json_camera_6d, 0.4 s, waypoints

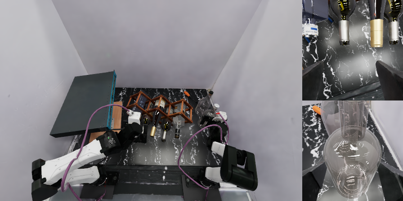R 425 127 869, 24 -66 72, 97 21 -13, 86. L -74 188 700, 26 -16 95, 96 11 -25, 86. Camera 875, 3 -63 -78
{"right": {"position": [0.425, 0.127, 0.869], "rotation": [0.060, -0.725, -0.686, 0.969, 0.206, -0.133], "gripper": 0.086}, "left": {"position": [-0.074, 0.188, 0.700], "rotation": [0.068, -0.981, -0.184, 0.963, 0.113, -0.245], "gripper": 0.086}}

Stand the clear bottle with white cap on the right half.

{"right": {"position": [0.424, 0.138, 0.873], "rotation": [0.061, -0.716, -0.695, 0.968, 0.212, -0.133], "gripper": 0.088}, "left": {"position": [-0.074, 0.189, 0.700], "rotation": [0.069, -0.981, -0.180, 0.964, 0.112, -0.240], "gripper": 0.086}}
